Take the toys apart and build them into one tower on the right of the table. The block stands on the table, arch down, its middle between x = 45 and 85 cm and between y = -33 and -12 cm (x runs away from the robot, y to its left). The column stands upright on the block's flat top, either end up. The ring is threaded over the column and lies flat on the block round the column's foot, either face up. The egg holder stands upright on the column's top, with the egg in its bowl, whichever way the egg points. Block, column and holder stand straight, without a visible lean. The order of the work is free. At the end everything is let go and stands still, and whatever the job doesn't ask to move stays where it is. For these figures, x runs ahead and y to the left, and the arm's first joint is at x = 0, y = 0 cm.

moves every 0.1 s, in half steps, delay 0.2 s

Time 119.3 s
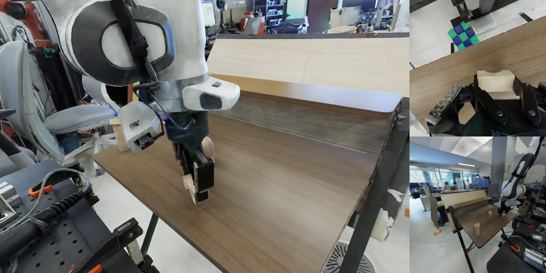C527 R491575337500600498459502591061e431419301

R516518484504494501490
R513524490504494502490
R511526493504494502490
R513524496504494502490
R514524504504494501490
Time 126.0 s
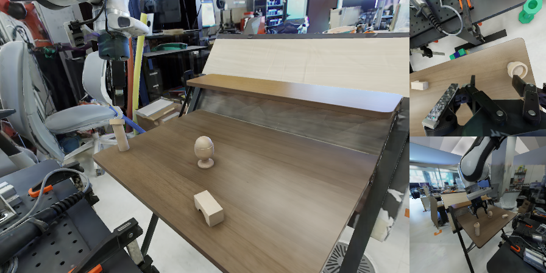C527 R438547393493594466453527584071e407417322

R498522534489504495500
R505526525489504495500
R510526519489504495500
R510528517491502495500
R508528517491502495500
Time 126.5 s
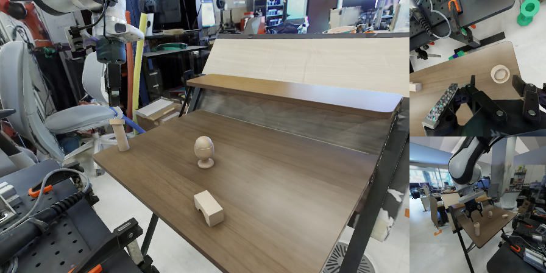C527 R433549400493592463453530583071e407423328

R506526515491502495500
R506524513491504493500
R509522511491504493500
R509522511491502493500
R511518507493502493500
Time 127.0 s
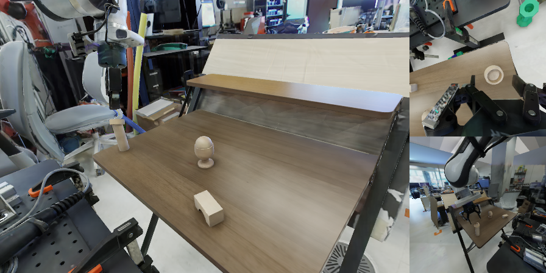C527 R431552403493592461453531583071e408426331

R514516504493502493500
R516512500493502493500
R518510498493502493500
R518510498493502493500
R518510498493502493500
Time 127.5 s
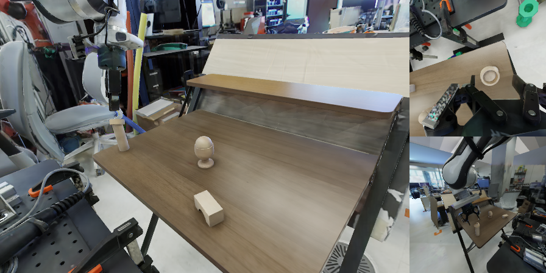C527 R430554404493592461452531582071e407428332

R516510500495502495500
R510508501
R506504501
hold
hold
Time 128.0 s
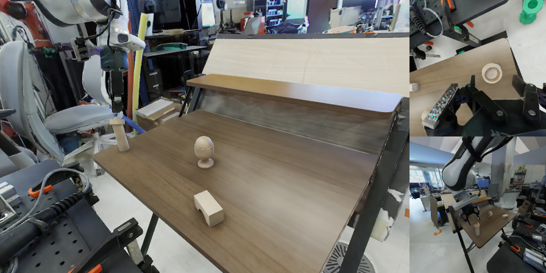C527 R432555404495591458454535582071e408429334

hold
hold
hold
hold
hold
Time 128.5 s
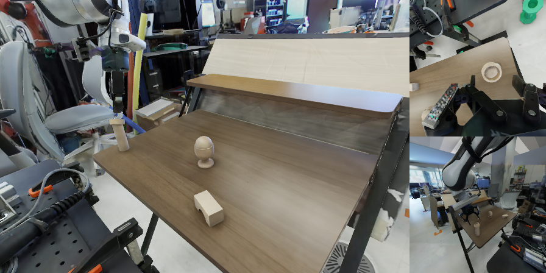C527 R433555404495591458454535582071e409430334

hold
hold
hold
hold
hold
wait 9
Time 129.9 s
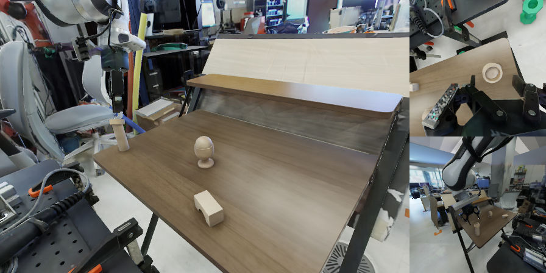C527 R432555404495591458454535582071e409430333

hold
R501512496498500500500
R499520492496500498500
R497526492494500497500
R499528492494500497500
R499528496494500497500
R500528498
R500530500
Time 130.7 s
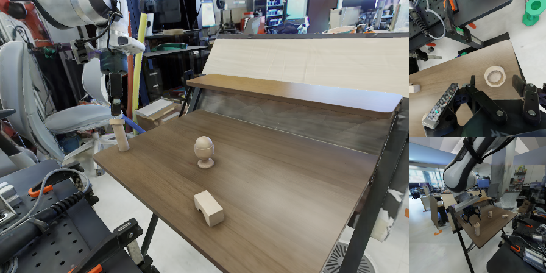C527 R432557401495590456454537581071e409430334

R502530500
R502526502
R503522506
R505518509
R505516511
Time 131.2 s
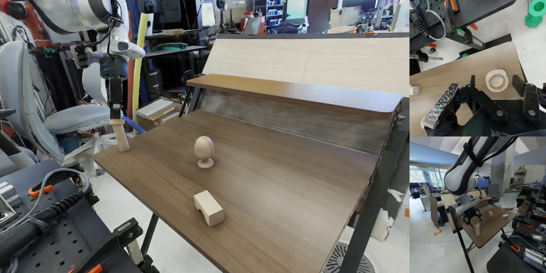C527 R431559399494589454453538580071e409431334

R505516511
R505516511
R505514511
R505510509
R503506506
R503500506
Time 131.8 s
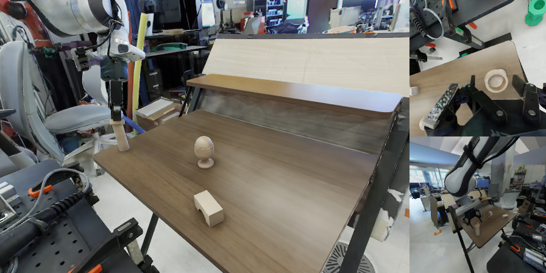C527 R431561400495589455454538580071e409432335

R503498506
R503498504
hold
hold
hold
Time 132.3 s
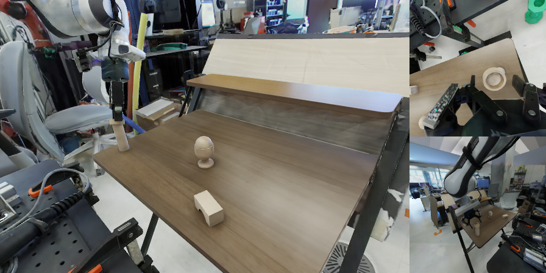C527 R432561401496589455455538580071e408432335

R499498496
R498498498
R498498498
R498498498
R498498498
R498498498
R498498498
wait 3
R498498500500500500460
R498498500500500500460
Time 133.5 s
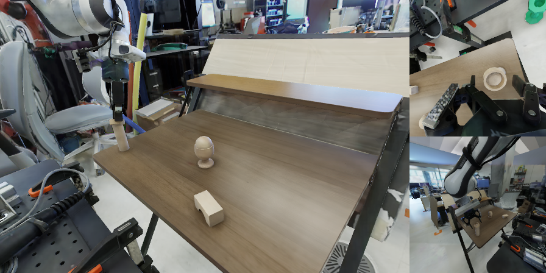C527 R432561401496589455455539580071e409433336

R498498500500500500460
R498498500500500500460
R500498500500500500460
R500500500500500500460
R500500500500500500460
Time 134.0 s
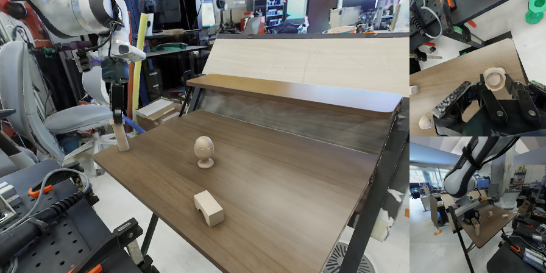C527 R432561401496589455454539580041e408433336

R500500500500500500460
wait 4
R500482502
R499466506
R513452494
R525444481504500501490
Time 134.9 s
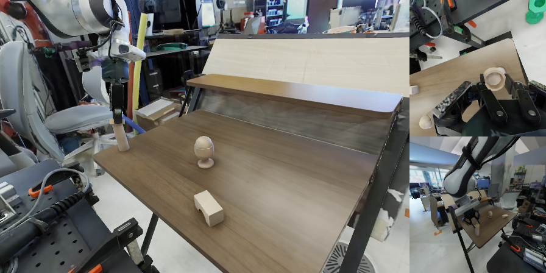C527 R432561401496589455455539580041e409432335

R542452457508500501490
R557466433510498501490
R565480416512498502490
R568490410514498500490
R564496409516496500490
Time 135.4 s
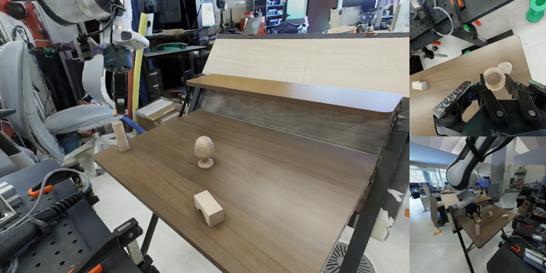C527 R439553396496590456456538581041e409426330

R560496409518496498490
R539496432516496500490
R539494432516496498490
R543496431518496498490
R552498424518496498490
